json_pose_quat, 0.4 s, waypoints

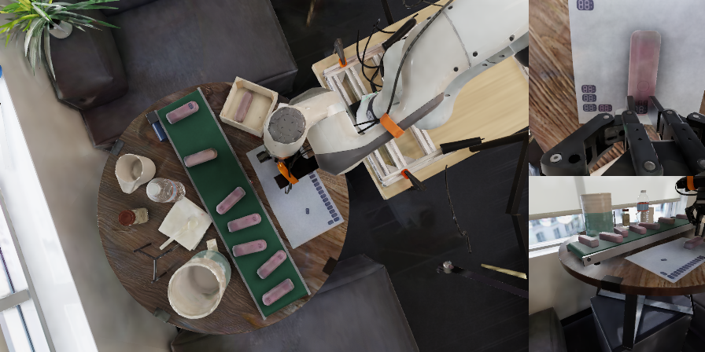R 410 -14 45, -1 -1 -100, 100 5 -1, 16. Camera 510 96 963, -3 -7 -100, -89 45 0
{"arm": {"position": [0.410, -0.014, 0.045], "rotation": [0.000, 0.689, 0.725, -0.005], "gripper": 0.016}}

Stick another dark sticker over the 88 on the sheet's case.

{"arm": {"position": [0.413, -0.011, 0.041], "rotation": [0.002, 0.698, 0.717, 0.000], "gripper": 0.000}}
